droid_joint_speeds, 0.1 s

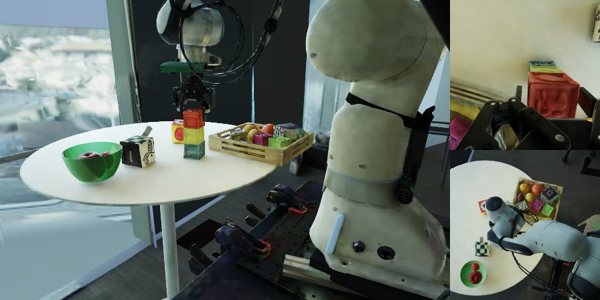R joints -18 18 0 -118 4 134 50, 557 -182 136, -1 4 -100, 94 34 0, 73. Camera -82 476 325, 58 -75 -31, -79 -61 0

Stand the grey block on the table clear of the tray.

[0.01, -0.01, -0.01, 0.00, 0.00, -0.01, 0.00, 0.17]
